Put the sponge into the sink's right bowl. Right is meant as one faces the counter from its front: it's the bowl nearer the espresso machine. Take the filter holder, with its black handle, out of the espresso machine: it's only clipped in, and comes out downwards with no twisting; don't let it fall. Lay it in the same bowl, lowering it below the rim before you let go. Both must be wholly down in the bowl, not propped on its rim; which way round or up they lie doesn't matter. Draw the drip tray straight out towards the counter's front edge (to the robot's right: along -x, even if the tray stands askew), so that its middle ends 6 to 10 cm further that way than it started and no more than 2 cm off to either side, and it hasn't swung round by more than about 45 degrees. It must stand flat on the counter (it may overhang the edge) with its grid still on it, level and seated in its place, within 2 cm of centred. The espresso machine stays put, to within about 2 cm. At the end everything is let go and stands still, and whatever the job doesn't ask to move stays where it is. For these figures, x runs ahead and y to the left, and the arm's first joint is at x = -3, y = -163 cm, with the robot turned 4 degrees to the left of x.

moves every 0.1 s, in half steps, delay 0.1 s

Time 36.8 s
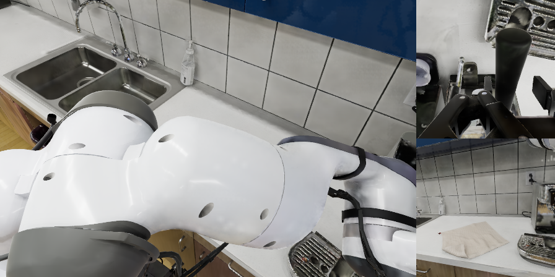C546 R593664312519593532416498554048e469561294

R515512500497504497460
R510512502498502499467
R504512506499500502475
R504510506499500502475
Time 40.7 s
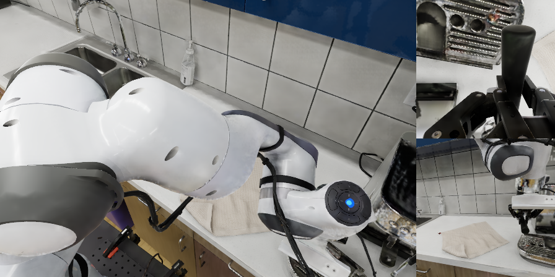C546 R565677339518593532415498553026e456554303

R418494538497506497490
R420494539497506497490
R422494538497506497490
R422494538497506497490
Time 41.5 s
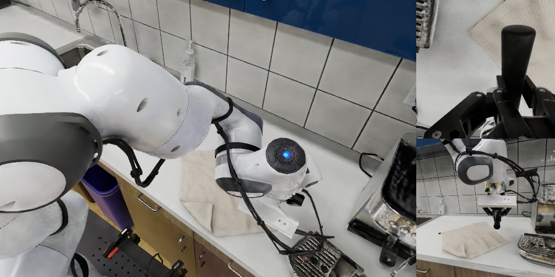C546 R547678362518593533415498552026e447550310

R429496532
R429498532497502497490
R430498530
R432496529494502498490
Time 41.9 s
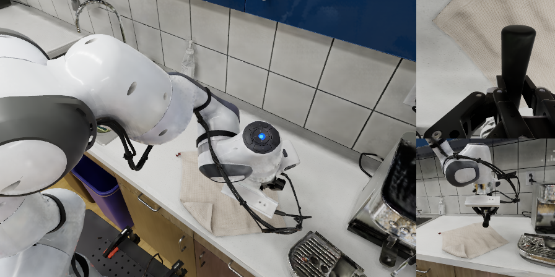C546 R538679374517593533414498551026e444550313

R433496527494500498490
R435498528494500498490
R436498524493498495490
R437500522493496495490
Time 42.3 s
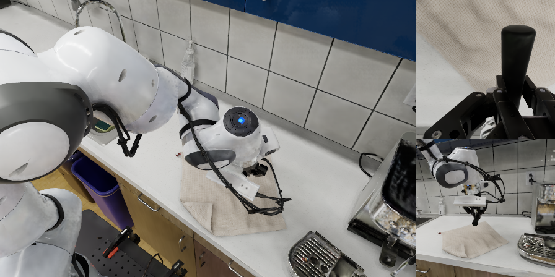C546 R526679387515593534413496549026e440549316

R439502523491496494490
R440502521491496494490
R442502522491496494490
R443502522493494497490
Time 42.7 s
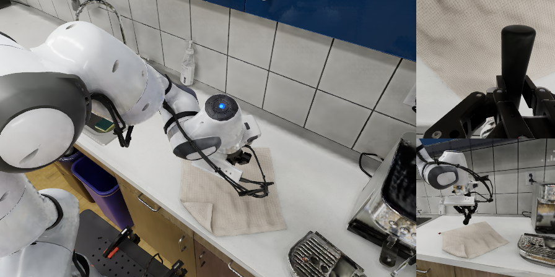C546 R516679397513593534411496545026e439549317

R443502522493494497490
R445504523493492497490
R446506526493492497490
R448508528493492497490
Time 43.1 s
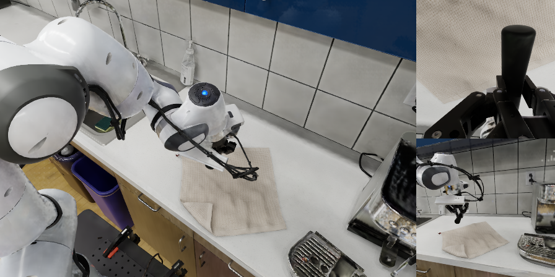C546 R504679408511594533408497540026e437549319

R448510533494490498490
R449510536496490499490
R451510541496490499490
R453510541496488500490
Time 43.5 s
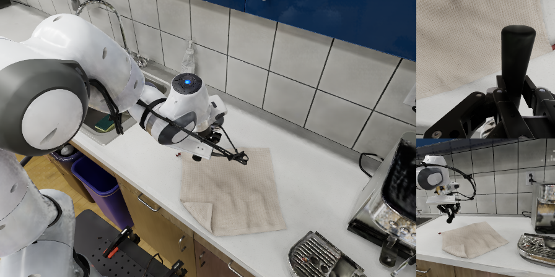C546 R493680417509594532406498534026e437549321

R452510543496488500490
R452510543496488500490
R452512543495488502490
R452512543493488501490
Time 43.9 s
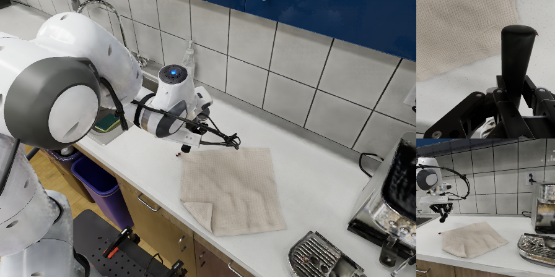C546 R482680427506595532404498526026e439551323

R455512542493488501490
R455514542490486503490
R459514542490486503490
R462514541491486501490
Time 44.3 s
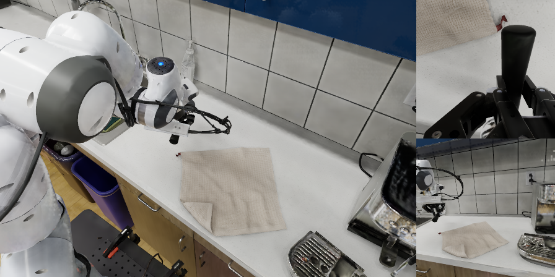C546 R470680437502595532402496518026e442552327

R463516543491488501490
R463516543491488501490
R462516545489488500490
R464516546489486500490
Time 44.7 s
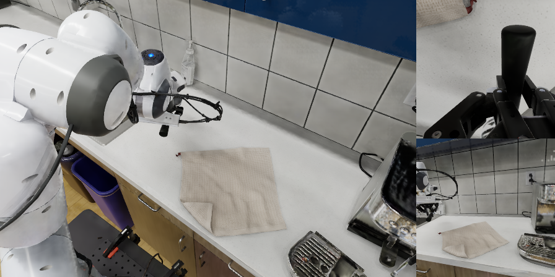C546 R459681447498595531401495511026e445555332

R466516547490486498490
R467516549492486499490
R467518549492486499490
R469518550490486498490
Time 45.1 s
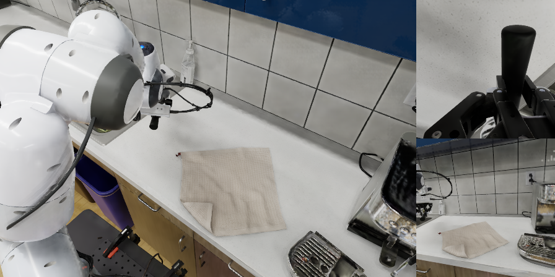C546 R447681457495595529400494502026e447559339

R468518552490486498490
R468518554490486498490
R469518556491486496490
R469518556491486496490
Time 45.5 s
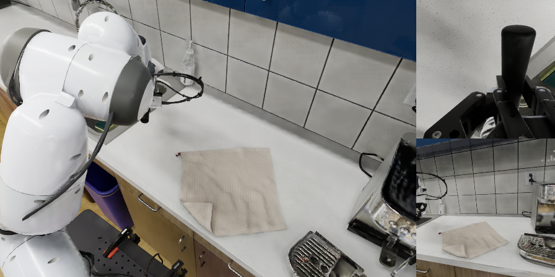C546 R437682466491596527400492495026e449564346

R471518557491486496490
R470518559491486496490
R469518561493486497490
R469520561493484497490
